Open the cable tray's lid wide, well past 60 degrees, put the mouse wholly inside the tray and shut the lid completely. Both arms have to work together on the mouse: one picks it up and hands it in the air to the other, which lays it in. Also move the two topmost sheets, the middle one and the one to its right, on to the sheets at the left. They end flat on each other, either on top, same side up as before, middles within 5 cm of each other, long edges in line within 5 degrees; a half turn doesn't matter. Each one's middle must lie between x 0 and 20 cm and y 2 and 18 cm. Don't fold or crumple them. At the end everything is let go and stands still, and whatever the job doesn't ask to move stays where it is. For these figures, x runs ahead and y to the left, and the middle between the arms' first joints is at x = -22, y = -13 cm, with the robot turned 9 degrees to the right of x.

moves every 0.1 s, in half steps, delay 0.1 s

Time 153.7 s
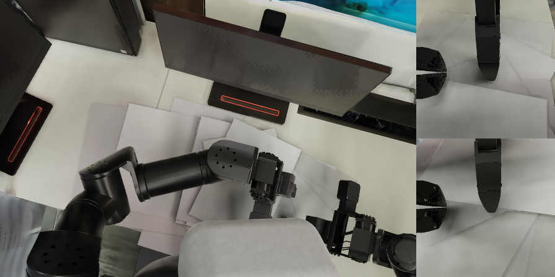C578 R543779255444582516579558479000e609694179 L551778273537592490411538525000e445708265

L498504499
hold
hold
hold
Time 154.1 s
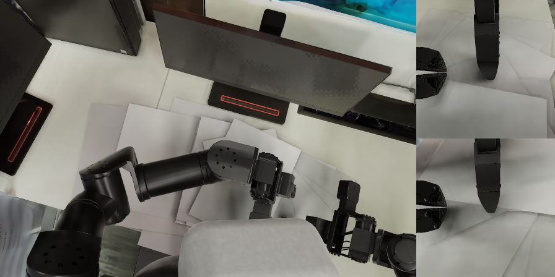C578 R543779255444582516579558479000e609694179 L551779273537592490411538525000e445708265

hold
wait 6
R502502500
R503504497
R503504497
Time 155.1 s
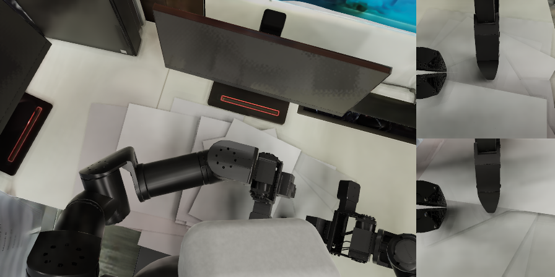C578 R543779255444581516578558479000e609694179 L551779273537592490411538525000e445708265

R504504499
R506504499
R506504499
R504504499
R504504499
R504504499
R504504499
R504504499 L500502500
R504504499
R504504499 L500504500
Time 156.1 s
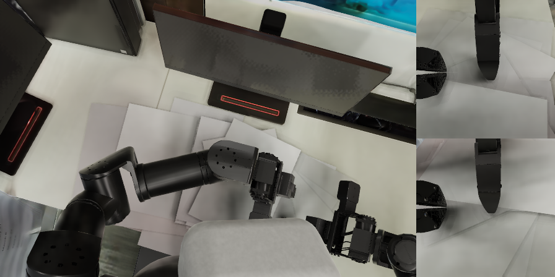C578 R543779255444581516578559479000e609694179 L551779273537593490411538525000e445708265

R504504499 L502504500
R504504499 L502504500
R504504499 L500500500
R504504499
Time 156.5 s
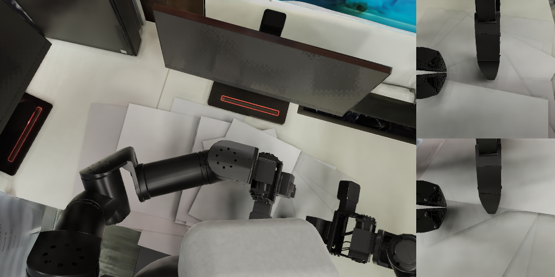C578 R543779255444581516578558479000e609694179 L551779273537592490411538525000e445708265

R504504499
R504504499
R504504499 L493500504
R504504499 L484500510
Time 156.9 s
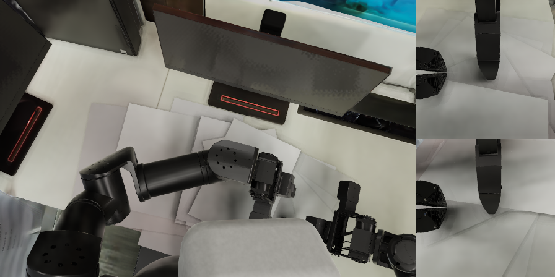C578 R543779255444581516578558479000e609694179 L551779273537592490411538525000e444708265

R504504499 L473500517
R504504499 L467500523
R504504499 L460500529
R504504499 L456500532
